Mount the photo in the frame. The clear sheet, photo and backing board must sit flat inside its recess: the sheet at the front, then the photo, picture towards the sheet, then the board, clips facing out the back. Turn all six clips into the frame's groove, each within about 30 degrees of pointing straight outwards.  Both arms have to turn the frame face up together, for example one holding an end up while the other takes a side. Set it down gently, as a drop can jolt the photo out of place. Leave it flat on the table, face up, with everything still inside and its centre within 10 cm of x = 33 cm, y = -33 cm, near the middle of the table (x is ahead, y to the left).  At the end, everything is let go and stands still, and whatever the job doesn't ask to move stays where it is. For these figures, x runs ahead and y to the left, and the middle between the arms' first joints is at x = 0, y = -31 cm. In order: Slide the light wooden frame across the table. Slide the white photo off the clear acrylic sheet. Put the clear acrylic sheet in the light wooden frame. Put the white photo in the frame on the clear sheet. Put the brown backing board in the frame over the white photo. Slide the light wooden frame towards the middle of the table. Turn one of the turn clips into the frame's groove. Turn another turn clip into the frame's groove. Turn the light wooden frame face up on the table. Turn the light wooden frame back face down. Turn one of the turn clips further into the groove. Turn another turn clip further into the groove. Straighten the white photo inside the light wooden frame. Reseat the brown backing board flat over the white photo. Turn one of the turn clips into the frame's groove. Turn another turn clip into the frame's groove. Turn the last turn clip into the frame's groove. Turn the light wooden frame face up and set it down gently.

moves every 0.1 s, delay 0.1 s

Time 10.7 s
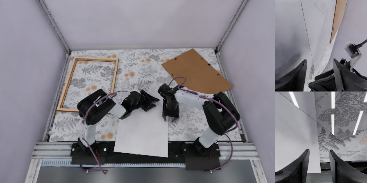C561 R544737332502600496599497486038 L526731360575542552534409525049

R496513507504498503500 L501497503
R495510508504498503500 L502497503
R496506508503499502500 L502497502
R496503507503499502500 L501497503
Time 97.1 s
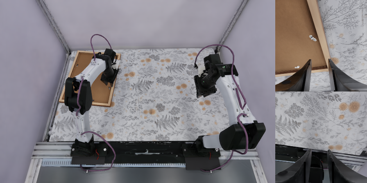C561 R580691350496597525599499516030 L456725387504599515597500477030

L497517461481485503500
L494510466484492504500
L493508467484496504500
L492508467484497505500
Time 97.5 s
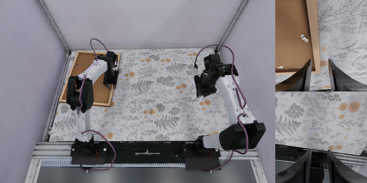C561 R580691350496597525599499516030 L457727386504599513599497489030

L491508466484498505500
L491507467484499505500
L491505469486500505500
L492502473488500504500
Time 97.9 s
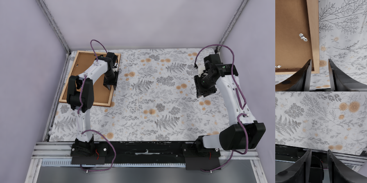C561 R580691350496597525599499516030 L456729383503600508600498490030

L494499479491500504500
L495498484493500503500
L496497489495501502500
L497497494497501502500
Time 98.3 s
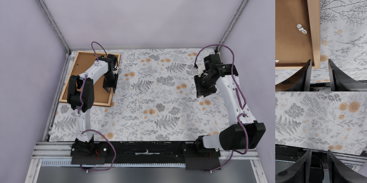C561 R580691350496597525599499516030 L456730378501600501600499491030

L498498498
L499498501
L500499503
L500499504
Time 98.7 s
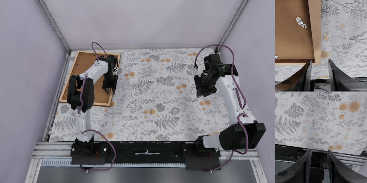C561 R580691350496597525599499516030 L455729377500600498600500491030

L500499504
L500499504
L501499504
L501499504
L501499504
L501499504
L501500503
L500500502
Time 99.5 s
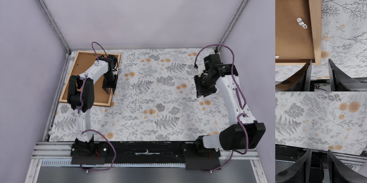C561 R580691350496597525599499516030 L455729377500600499600500490030

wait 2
L497506501
L494512501500501500500
L495517501
L495521499
L495524496
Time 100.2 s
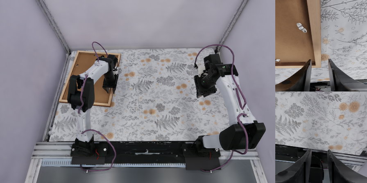C561 R580691350496597525599499516030 L455731379500600501599500488030

L495524495
L496518496
L496512497
L496508497
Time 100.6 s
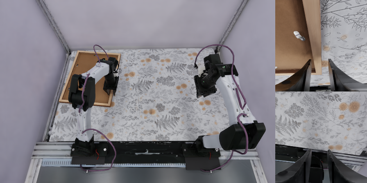C561 R580691350496597525599499516030 L455736379500600500599500488030

L496506495
L495506494498499500470
L495506494498499500470
L496505494498499500480
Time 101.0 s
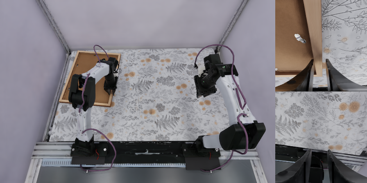C561 R580691350496597525599499516030 L455736379499600501599501488015

L497504494498499499485
L497504494498499499485
L497504494498499499485
L507500486
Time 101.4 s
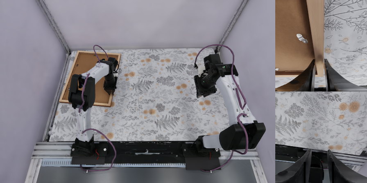C561 R580691350496597525599499516030 L455736379500600501599501488015

L518495479498498500490
L529494470497497500490
L539493464497497500490
L535493468497497499490
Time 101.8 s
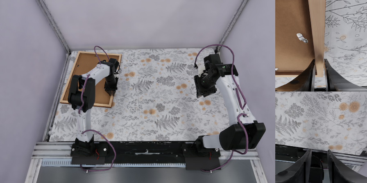C561 R580691350496597525599499516030 L460736374498600501599502488015

L536493468498496498490
L536492470498494498490
L529492475499494498490
L535492471499494498490
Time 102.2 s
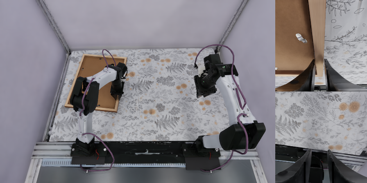C561 R580691350496597525599499516030 L468736368498600501599502489015

L537492469499494498490
L531492473499494498490
L534492471498494497490
L536492470498493497490
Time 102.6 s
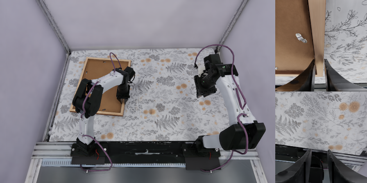C561 R580691350496597525599499516030 L476736362498600501599502490015

L530492474498494497490
L534492471498493497490
L537492469498494497490
L530492473498494498490
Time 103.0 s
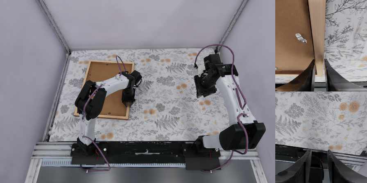C561 R580691350496597525599499516030 L485736355498600501600502493015

L534492471498494498490
L535492470498493498490
L528492476498493498490
L532492474498493498490
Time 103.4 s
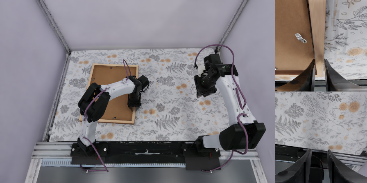C561 R580691350496597525599499516030 L494736348499600501600501494015

L533493475499493498490
L530493479499493499490
L531493479498493499490
L528493482498494499490
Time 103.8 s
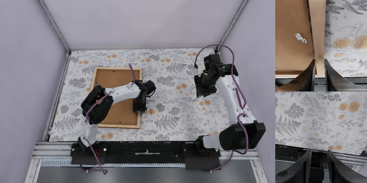C561 R580691350496597525599499516030 L501736341499600501600501496015

L524493485498494499490
L521493485498495499490
L519494486498495499490
L517494487498495499490
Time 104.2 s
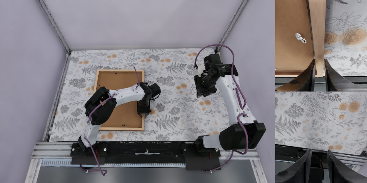C561 R580691350496597525599499516030 L506736338499600501600501498015

L514494490498496499490
L512496491498496499490
L511499491498496499490
L512501491498496499490
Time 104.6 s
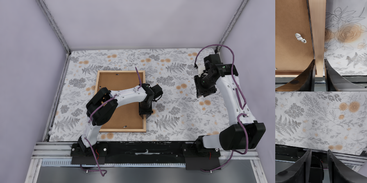C561 R580691350496597525599499516030 L507736337499600501600501499015

L512503491498496499490
L511503491498496499490
L510502491498497499490
L509502492498497499490
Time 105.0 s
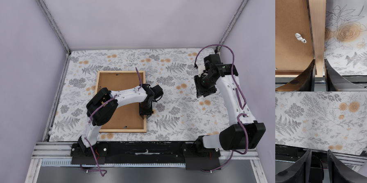C561 R580691350496597525599499516030 L508736337499600502600501499015

L509502492498497499490
L509502492498497499490
L509502492498497499490
L508502492498497499490
L506502494498497500490
L504502496498498500490
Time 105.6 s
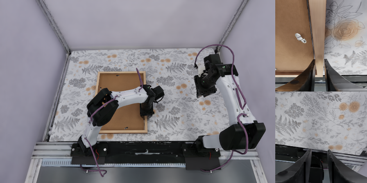C561 R580691350496597525599499516030 L509736336499600502600501501015

L504502497
L503502497
L503502497
L502502497
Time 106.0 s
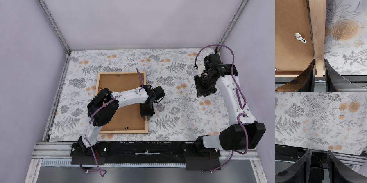C561 R580691350496597525599499516030 L510736336499600501600501501015

L502502497
L502502497
L501502498
L501502498
L501502498
L501502498
L501502498
L500502498
L500502498
L500504498499499500506
L500506498
L500506498499499500515
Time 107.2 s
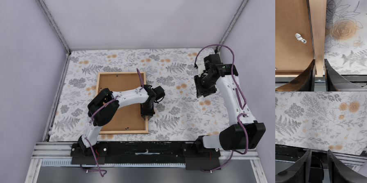C561 R580691350496597525599499516030 L510736335499600501600501502016

L500505498499499500515
L500504498499500500513
L496498501
L495484501
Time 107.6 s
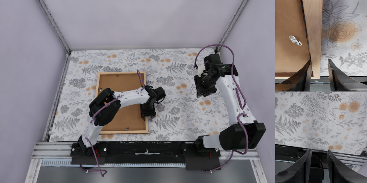C561 R580691350496597525599499516030 L512738334501600499600499504029

L494468502
R475511514499501501508 L467461503501502501510
R451522527498503502508 L440455504502502500510
R429533539497504503514 L414461506502503499514
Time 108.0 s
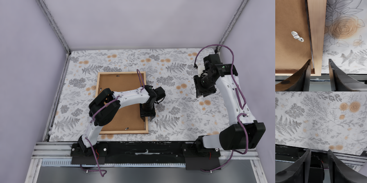C561 R572695352495598522598501518038 L503733333499600497600501505040

R421537547497507504509 L399469510503502499507
R422533551500511504514 L399481512503504500511
R422528554503512504508 L402490509503506500507
R420527554504512505513 L405493509503508500512
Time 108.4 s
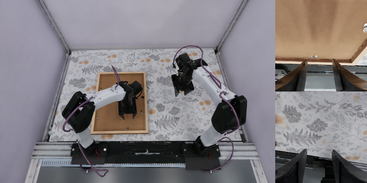C561 R549708365493599515599505514053 L472729335499600496599502510052

R420528552502511505508 L405492510504509499508
R420529550501511505514 L405492511505510499512
R420530548500511504509 L404493510505512500507
R428531542499509502511 L420503507504513501508
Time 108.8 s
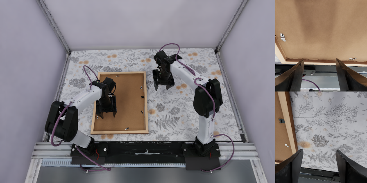C561 R528717379491598515599508508068 L447728338501600497599500513064

R437532536496508500505 L436513504503514501500
R460531524493506497500 L463512503503514502500
R478530514491505494500 L480506505504512501500
R495520500491503493500 L490500508504509502500
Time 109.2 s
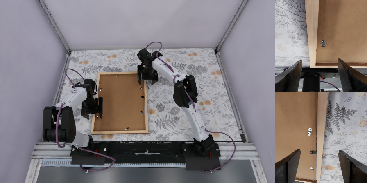C561 R509729394489598514599510502072 L433732337501600496600499506067

R502509491493502494500 L492498507504507502500
R506501486495501495500 L493498505503505502500
R504496489497501496500 L493498504502504502500
R502495491498501497500 L494498503502502502500
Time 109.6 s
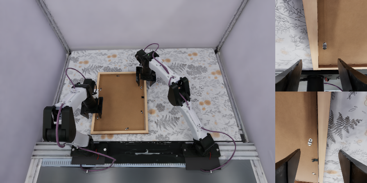C561 R510732392493599509600507501072 L432732338501600497600499502067

R500492494 L495497502
R499493496 L496497502
R498495498 L498497502
R498495500 L499498502
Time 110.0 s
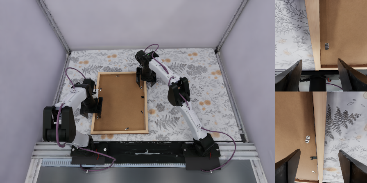C561 R510732390495600507600505500072 L431732338500600498600500501067

R499495502 L500498502
R500496503 L500498502
R500497503 L500498501
R500498502
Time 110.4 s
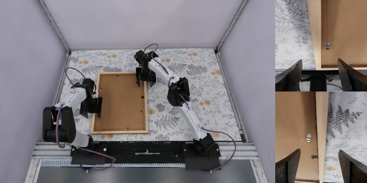C561 R510731391495600508600505500072 L431731338500600498600500501067

R500498501
hold
R501502500
R501502500
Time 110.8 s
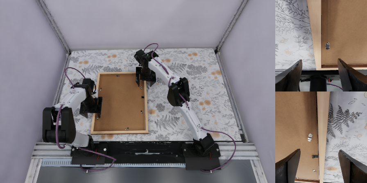C561 R510730391494599509600506500072 L431731338500600499600500501067

R501502500
R501502500
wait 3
R502507500 L499506503500501500495
R503513501 L497512505500501500495
R503518501 L498516504
R500514505 L498521502
R498508508504500503500 L500522499
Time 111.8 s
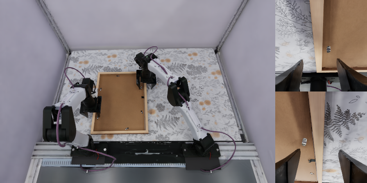C561 R511737389497600504600503500072 L430733341500600501600500502063

R497505509505500503500 L500523496
R497503509504500503500 L500519495
R497503508504500503500 L500514495
R498503508503500502500 L500510495
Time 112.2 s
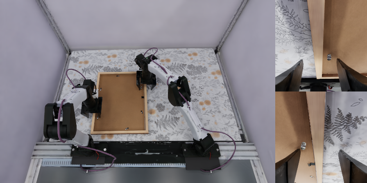C561 R511738389496600506600504500072 L430737341500600501600500502063

R499503506 L500508494
R498503506 L500508493497501500500
R499503506 L500508492497501500500
R498502506 L500507493497501500500
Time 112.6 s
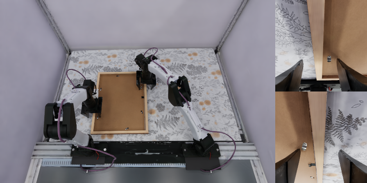C561 R511738390495600507600505500072 L430738341500600501600500502063

R499502504 L500505495
R499503503 L500503497
R499502503 L500503497
R500502502 L500503497
R500502502 L500503497
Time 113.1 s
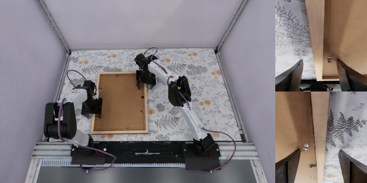C561 R510737390494600508600506500072 L430738340500600500600500501063

R500503501 L500503497
R501503501 L500502497
R501502500 L500502497
R501502500 L500502497
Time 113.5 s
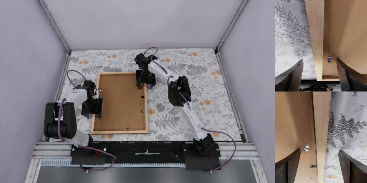C561 R510737391494599509600506500072 L430738340500600500600500501063

R501503499 L500502497
R501503498 L500502497
R502503498 L500502497
R502503497 L500502497
